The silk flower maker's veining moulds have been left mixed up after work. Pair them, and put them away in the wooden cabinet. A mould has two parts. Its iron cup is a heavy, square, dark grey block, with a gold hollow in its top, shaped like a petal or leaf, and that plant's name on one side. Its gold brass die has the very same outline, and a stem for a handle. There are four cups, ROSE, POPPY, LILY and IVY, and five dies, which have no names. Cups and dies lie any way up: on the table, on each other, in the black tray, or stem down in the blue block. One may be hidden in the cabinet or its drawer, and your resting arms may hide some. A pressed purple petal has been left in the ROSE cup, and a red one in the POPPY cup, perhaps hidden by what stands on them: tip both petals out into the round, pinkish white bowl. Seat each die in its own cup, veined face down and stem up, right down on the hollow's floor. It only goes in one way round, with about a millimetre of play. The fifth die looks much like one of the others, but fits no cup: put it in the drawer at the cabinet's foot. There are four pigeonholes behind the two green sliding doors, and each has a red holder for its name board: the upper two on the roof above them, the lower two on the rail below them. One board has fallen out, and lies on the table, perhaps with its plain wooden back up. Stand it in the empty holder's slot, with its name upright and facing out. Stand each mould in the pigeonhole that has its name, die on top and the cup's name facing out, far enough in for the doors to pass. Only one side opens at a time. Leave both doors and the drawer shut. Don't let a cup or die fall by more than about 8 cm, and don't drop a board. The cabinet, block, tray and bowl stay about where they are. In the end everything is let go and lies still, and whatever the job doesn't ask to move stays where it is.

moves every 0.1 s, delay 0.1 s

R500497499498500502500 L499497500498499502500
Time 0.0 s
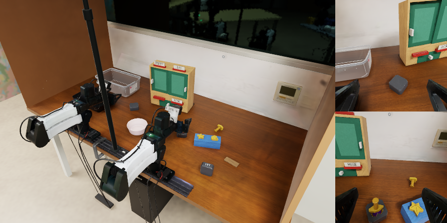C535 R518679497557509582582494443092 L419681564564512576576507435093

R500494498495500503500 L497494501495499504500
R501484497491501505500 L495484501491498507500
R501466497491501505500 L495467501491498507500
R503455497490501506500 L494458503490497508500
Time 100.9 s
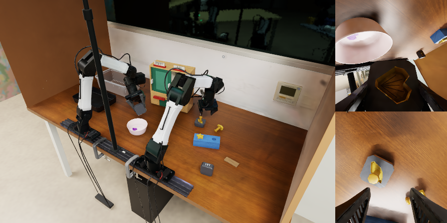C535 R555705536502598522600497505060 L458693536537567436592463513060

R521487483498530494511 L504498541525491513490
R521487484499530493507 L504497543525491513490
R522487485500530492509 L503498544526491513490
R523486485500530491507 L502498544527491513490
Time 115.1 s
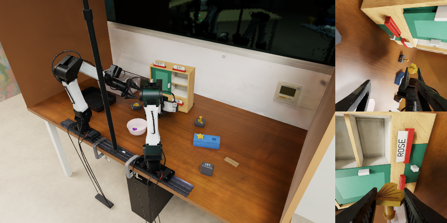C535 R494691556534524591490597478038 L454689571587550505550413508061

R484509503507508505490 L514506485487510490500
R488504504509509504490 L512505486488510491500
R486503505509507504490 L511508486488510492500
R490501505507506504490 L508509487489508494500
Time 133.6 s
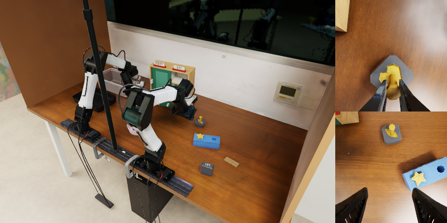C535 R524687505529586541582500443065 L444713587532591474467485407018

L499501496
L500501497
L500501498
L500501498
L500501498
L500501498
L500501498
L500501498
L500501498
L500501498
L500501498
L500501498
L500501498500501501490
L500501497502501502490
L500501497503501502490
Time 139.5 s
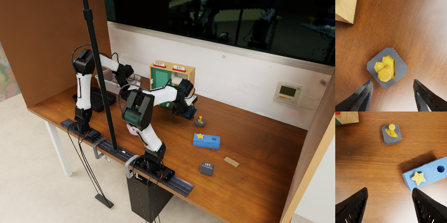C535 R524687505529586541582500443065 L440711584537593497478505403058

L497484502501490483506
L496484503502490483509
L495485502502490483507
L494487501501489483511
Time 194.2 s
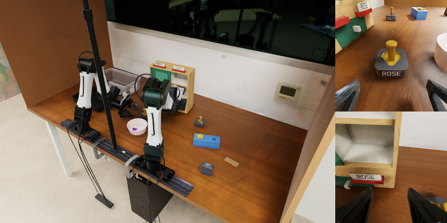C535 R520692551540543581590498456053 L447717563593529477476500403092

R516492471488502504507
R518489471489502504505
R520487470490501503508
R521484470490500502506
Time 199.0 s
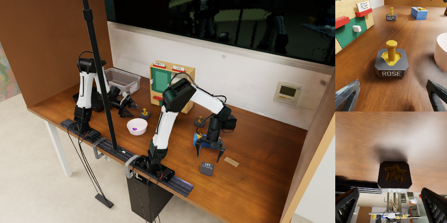C535 R545708449482588457592501462090 L447717563593529477476500403092

R504499496497498500500
R502499498
hold
hold
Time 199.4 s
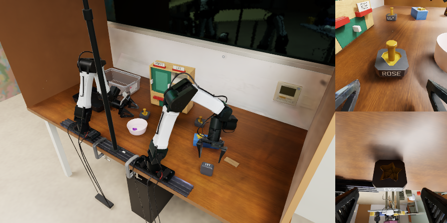C535 R546707448483587454593499463090 L447717563593529477476500403092

hold
hold
L505501499500501500500
L510502497
L516504496
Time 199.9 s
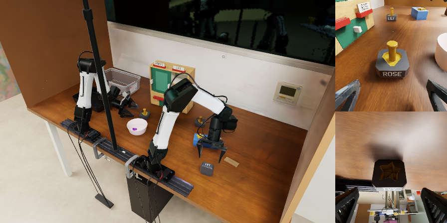C535 R546707448483587454593499463090 L448717563593529478476502403092

L518509492496502502500
L512513491492501504500
L510515493492500505500
L512512496495499503500
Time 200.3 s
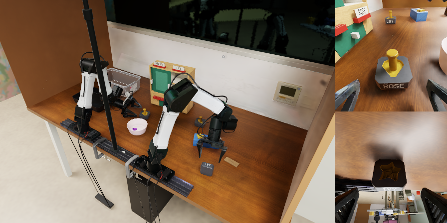C535 R546707448483587454593499463090 L453716562593528476474504403092

L512512496496499503500
L509512496495499504500
L508513496495499504500
L509512496496499503500
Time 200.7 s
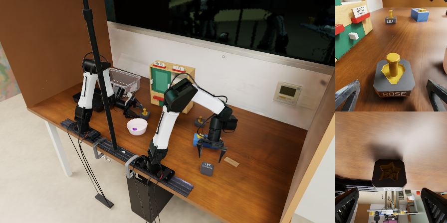C535 R546707448483587454593499463090 L456717562593528476474504403092

L510512496496499503500
L507512496496499503500
L505511497496499503500
L503511498496499503500
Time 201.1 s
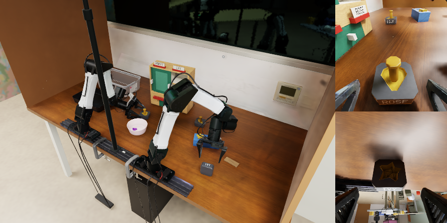C535 R546707448483587454593499463090 L458718561593527477475504403092

L502510497496500503500
L502510498497500503500
L502509498497500503500
L502507499
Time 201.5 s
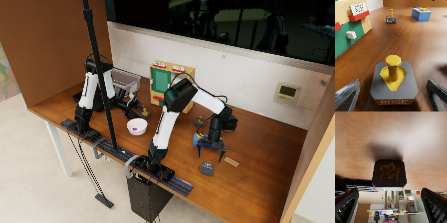C535 R546707448483587454593499463090 L458719561593528477475502403092

L501504500
L501502501
hold
hold
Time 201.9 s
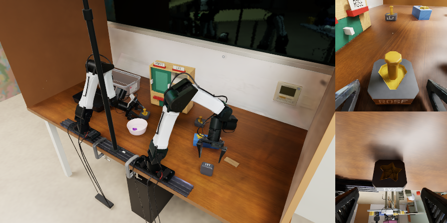C535 R546707448483587454593499463090 L459720561593529476475500403092

hold
hold
L500500499500500500460
L500500500500500500460
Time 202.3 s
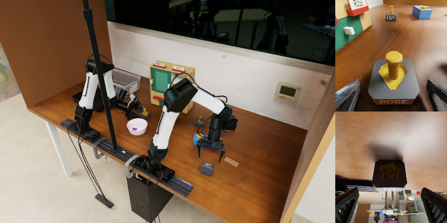C535 R546707448483587454593499463090 L459720561593530476475500403081

L500500500500500500460
L500500500501500500460
L500500500501500500460
L500500500501500500460
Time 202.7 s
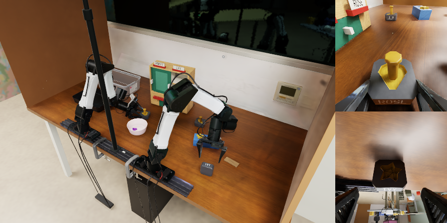C535 R546707448483587454593499463090 L459720560593529476475499403060

L500488500
L501477500501501499490
L501466501502498498490
L502459501503497496490
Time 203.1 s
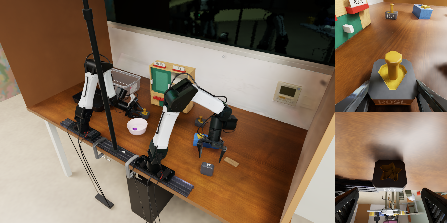C535 R546707448483587454593499463090 L458720560592533477477496403060

L505452499503493494490
L509446496504491492490
L515445493503488491490
L517447492501485492490
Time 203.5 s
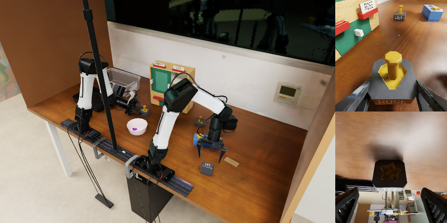C535 R546707448483587454593499463090 L459712560593536491490499400060

L520451493500483492490
L522452496501480492490
L524453499502479492490
L525452502503478491490
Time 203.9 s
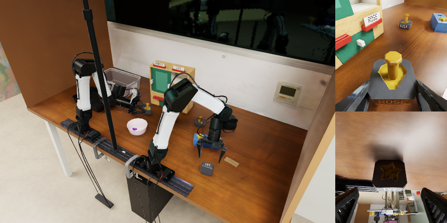C535 R546707448483587454593499463090 L465706554593537503504498400060

L525451504504477490490
L526451505504477490490
L528449507505476489490
L532442510506475487490
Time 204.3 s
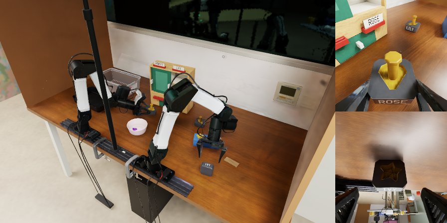C535 R546707448483587454593499463090 L470705549589543518521498402060

L538433513507474484490
L531434517507479482490
L531435516506478482490
L533441513505475484490
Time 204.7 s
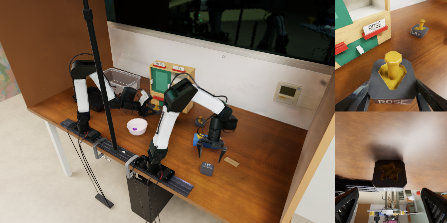C535 R546707448482587454593499463090 L478701546584543533536502407060

L539442508505473485490
L541443509504471484490
L537445512504468484490
L531448517504468484490
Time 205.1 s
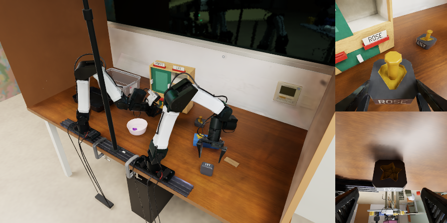C535 R546707448482587454593499463090 L489697543576542549552506415060

L526450519503468483490
L521452521503470483490
L518454521503471483490
L515456521504472484490
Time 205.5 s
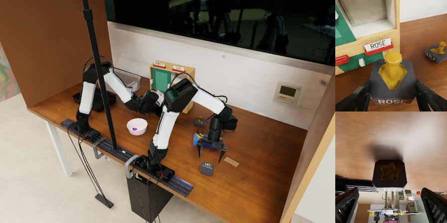C535 R546707448482587454593499463090 L498696544563540566569509428060

L513458521504473484490
L511459526504476483490
L509459529505480483490
L507458530505483484490
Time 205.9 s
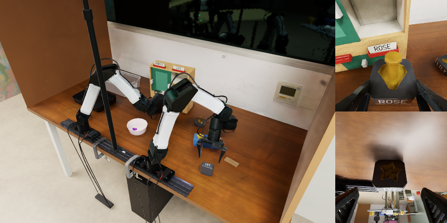C535 R546707448482587454593499463090 L502697547552539576580509440060

L505459527505485486490
L504458528505487487490
L503458527505488488490
L504458526505489488490
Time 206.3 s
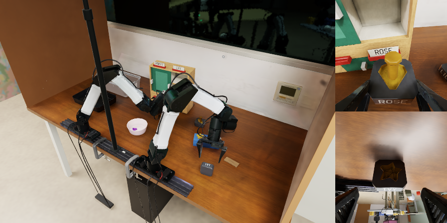C535 R546707448482587454593499463090 L504698551549538579583507445060

L505458525505490488490
L505458524505491488490
L506458523505492489490
L507458522505492488490
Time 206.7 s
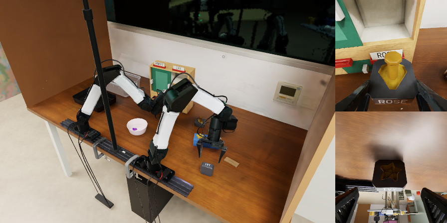C535 R546707448482587454593499463090 L505698554548538580584507446060

L507457519505493488490
L505457516505493488490
L504457515505493488490
L504457515505493488490
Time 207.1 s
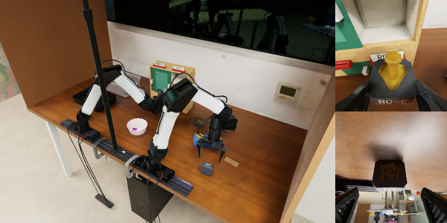C535 R546707448482587454593499463090 L505698555547537580584507447060

L504457515504493489490
L501462514504493491490
L498470510503494493490
L496478506503496495490
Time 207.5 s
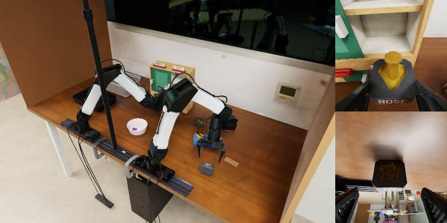C535 R546707448482587454593499463090 L507693558547533582586503450060

L498482502502498496490
L499484500501499496490
L500488499
L501493499
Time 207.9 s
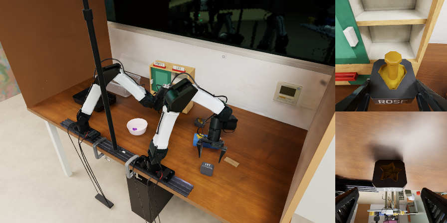C535 R546707448482587454593499463090 L506689559545530584588502453060

L501498498
L502501498
L502501498
L502501498
L502501499
hold
hold
L501501499
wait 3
L506501507
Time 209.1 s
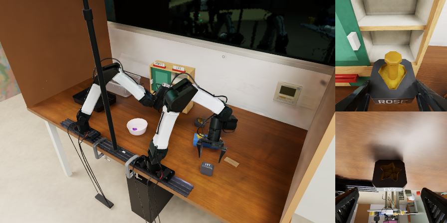C535 R546707448482587454593499463090 L506687559545529584588501453060

L511501515498500500490
L514502520
L512510522498499502490
L507521517499499506490
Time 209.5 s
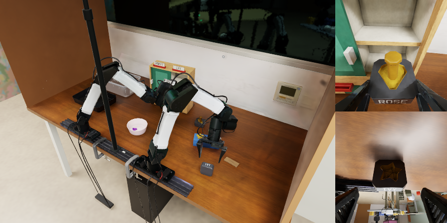C535 R546707448482587454593499463090 L511680564547526584588493453060

L505535510499500508490
L505541505498502509490
L505541504498502509490
L504534504499502507490
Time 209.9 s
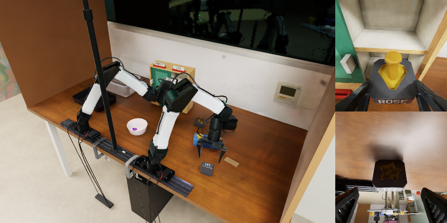C535 R546707448482587454593499463090 L511682566546527585589494454060

L503531505499501506490
L503530506500500506490
L503532507500500506490
L503534507500500506490
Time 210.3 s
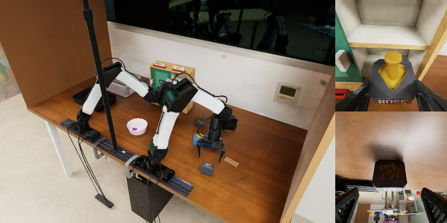C535 R546707448482587454593499463090 L512684567546528584588494453060

L502531506499500507490
L501528504499501507490
L501525503499501506490
L501525502499501506490
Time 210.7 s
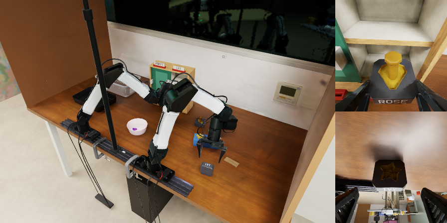C535 R546707448482587454593499463090 L513686568546528584588495454060

L501525502499501506490
L501524502500500506490
L500522502500500506490
L499516502500500504490
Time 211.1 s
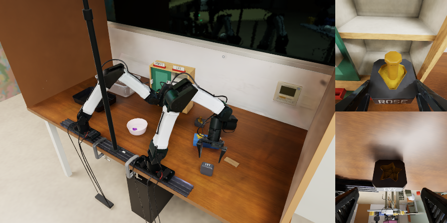C535 R546707448482587454593499463090 L513690568545529584588497453060

L499506501
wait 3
L502499506
L505499512
L508498516
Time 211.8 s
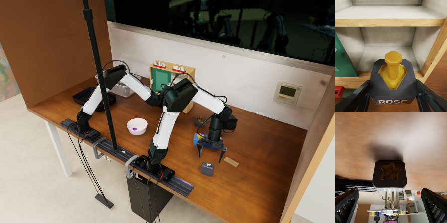C535 R546707448482587454593499463090 L513693569545531584588499453060

L510499518
L511500516
L511501514
L509503508
